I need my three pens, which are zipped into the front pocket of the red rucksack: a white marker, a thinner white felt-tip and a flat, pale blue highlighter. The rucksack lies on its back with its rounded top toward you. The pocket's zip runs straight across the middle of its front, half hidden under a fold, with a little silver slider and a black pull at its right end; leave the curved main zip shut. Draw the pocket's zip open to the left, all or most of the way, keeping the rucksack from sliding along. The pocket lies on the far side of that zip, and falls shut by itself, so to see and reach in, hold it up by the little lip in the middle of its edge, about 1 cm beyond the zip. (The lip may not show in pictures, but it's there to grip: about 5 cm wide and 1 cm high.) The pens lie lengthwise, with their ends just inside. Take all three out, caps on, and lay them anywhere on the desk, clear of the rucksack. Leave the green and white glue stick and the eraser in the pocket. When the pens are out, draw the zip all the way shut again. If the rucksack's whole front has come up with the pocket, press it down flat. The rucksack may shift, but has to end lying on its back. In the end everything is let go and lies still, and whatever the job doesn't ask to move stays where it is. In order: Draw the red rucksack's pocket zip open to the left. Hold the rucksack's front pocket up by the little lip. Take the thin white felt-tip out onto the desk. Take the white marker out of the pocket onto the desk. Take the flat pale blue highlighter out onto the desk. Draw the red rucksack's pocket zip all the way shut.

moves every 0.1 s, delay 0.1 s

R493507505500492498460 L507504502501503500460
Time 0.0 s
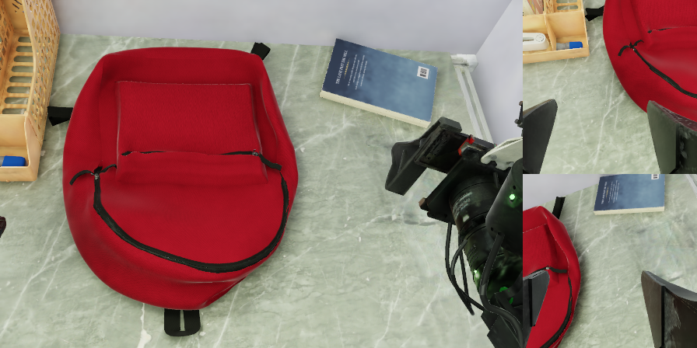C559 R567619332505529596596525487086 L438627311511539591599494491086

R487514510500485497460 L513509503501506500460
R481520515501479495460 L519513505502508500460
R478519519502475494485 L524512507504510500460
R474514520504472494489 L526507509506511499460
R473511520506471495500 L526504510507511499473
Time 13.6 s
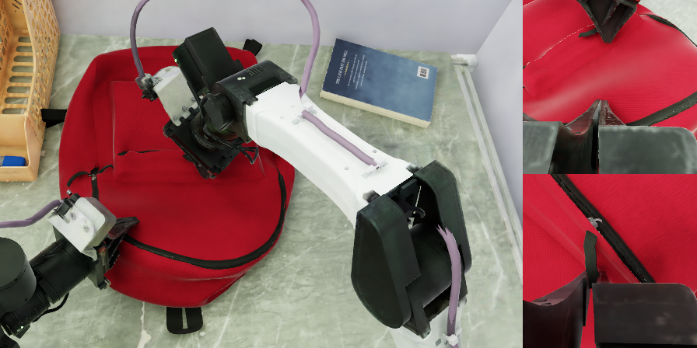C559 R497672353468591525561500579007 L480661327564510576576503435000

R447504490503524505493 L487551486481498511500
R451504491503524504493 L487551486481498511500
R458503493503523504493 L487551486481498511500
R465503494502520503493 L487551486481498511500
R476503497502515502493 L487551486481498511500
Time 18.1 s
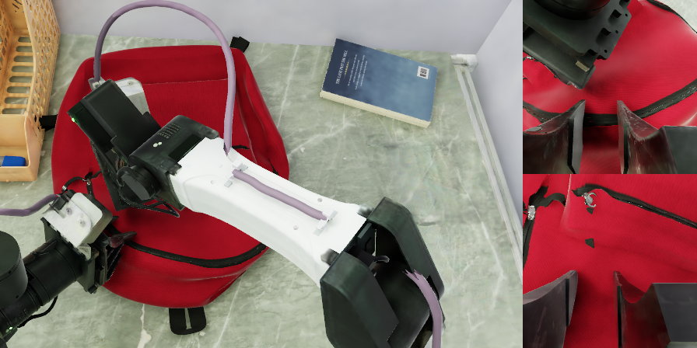C559 R476666342471581551588501548032 L476660324561523576577501437028

R502454531518481519500 L499477498492500504500
R504458531517479519500 L499473499493500503500
R501457529517477519500 L498483499493499503500
R498454528518476520500 L498494498494499503500
R498453526519475520500 L498505498494499502500
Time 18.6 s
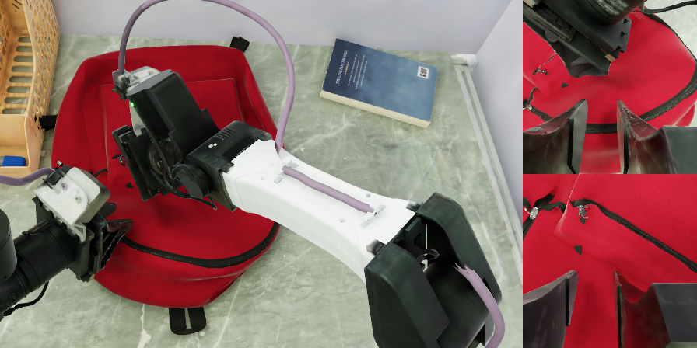C559 R480665348448572546574511566032 L476650324561525575577501436028

R499453524519475520500 L498506499495499502500
R500453523519474520500 L499501501496499501500
R501452522519474520500 L499500501497499500500
R501453521519474520500 L500498502
R502457519519474520500 L500495503
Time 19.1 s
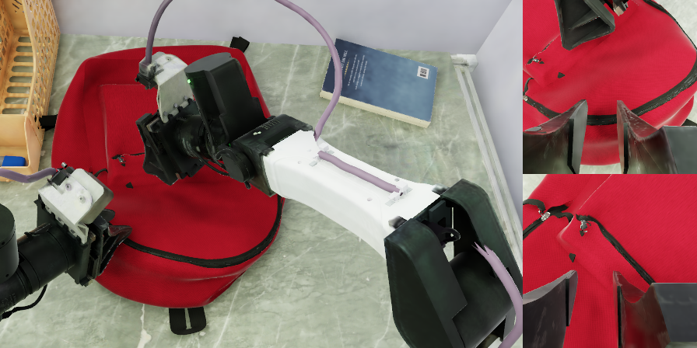C559 R481661353425557533551518584032 L476653323561530573577500436028

R503463517518474519500 L500495503
R504469515517473518500 L500497502
R505477515515473516500 L500498501
R505478515515473516500
R505475517517474517500
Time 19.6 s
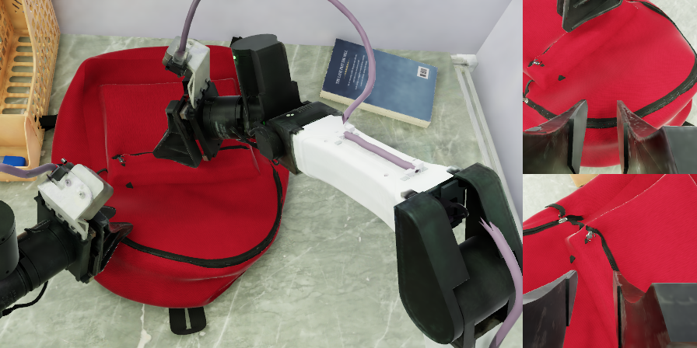C559 R483658357409540513522519596032 L476652323561530573577499436028

R507474516517476517500
R506475513516480514500
R506479512514484512500
R506482510513487510500
R507485509511488509500
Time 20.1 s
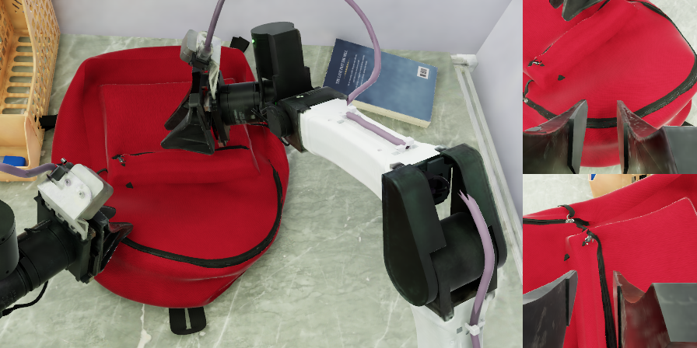C559 R484657360404526495498512599032 L476652323561530573577499436028

R510489510510489508500
R511490511509490508500
R510489509508493507500
R509487507507495505500
R507485507507497504500
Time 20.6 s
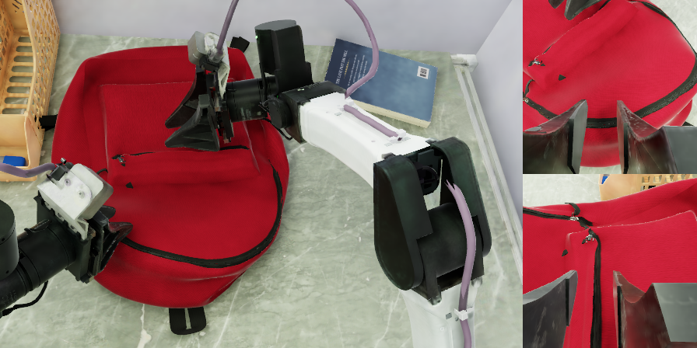C559 R485659361403521486487508599032 L476652323561530574577499437028

R506484508507498503500
R507485509506499503500
R507487508505500503500
R507489508504500503500
R505492506503501502500
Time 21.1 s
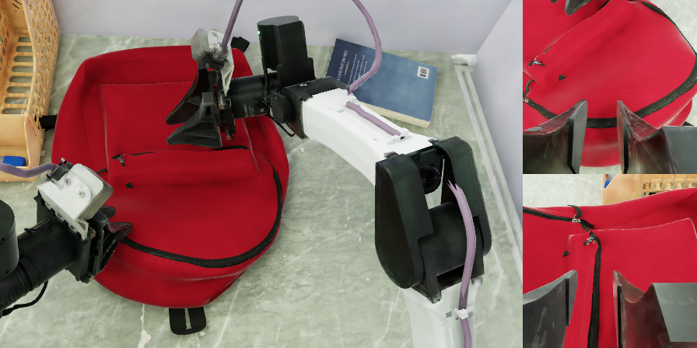C559 R486656362403519485486506599032 L476652323561530574577499437028

R501493504503500501500
R498494502503500501500
R498494500
R498497499
R498498498
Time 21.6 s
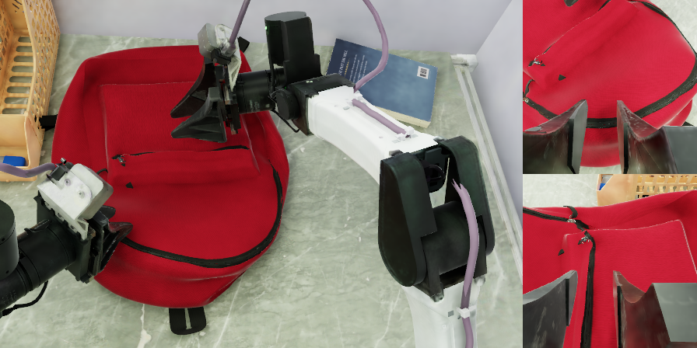C559 R487655363403518486486502599032 L476652323561530574577499437028

R499499498
R499499498
R500499498
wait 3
R501503498
R501505497
R501506497
R501506497
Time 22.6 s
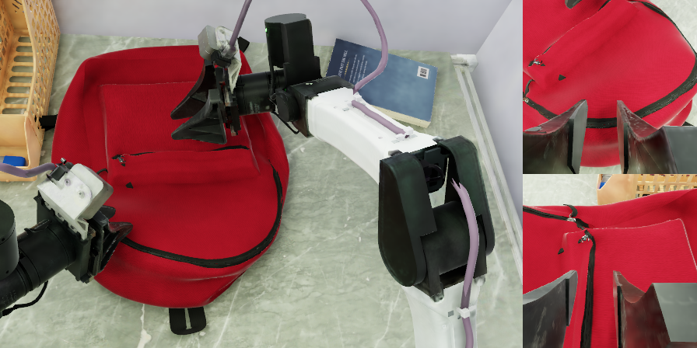C559 R487657363403518486486503599032 L476652323561530574577499437028

R501506498
R501505498
R501505498
R501505498
R501505498
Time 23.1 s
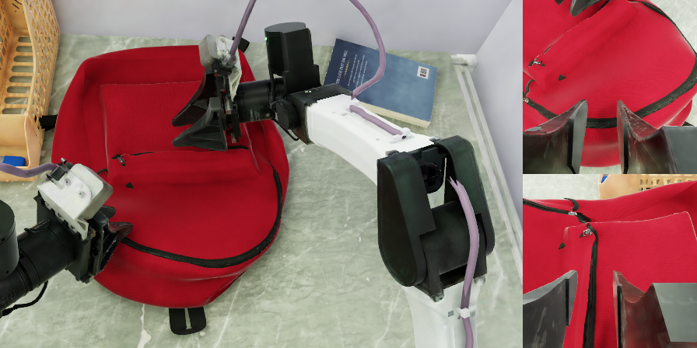C559 R487659362403518486486503599032 L476652323561530574577499437028

R501506498
R501506498
R501506498
R501506498
R501506498
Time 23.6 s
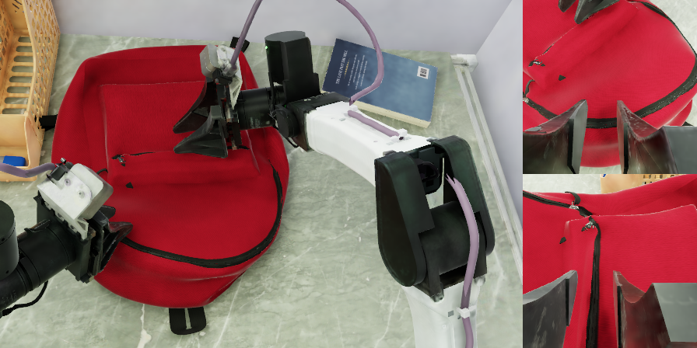C559 R488662361403518486486503599032 L476652323561530574577499437028

R501506498
R501508498
R500508499
R500508499
R500509500
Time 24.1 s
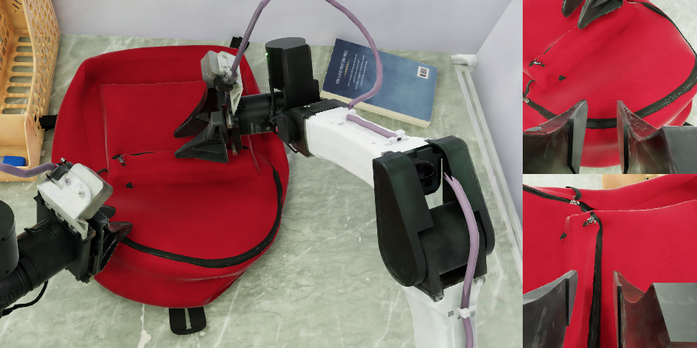C559 R488664360403518486486502599032 L476652323561530574577499437028

R501512500
R501513500
R501516499
R500518499
R500519499
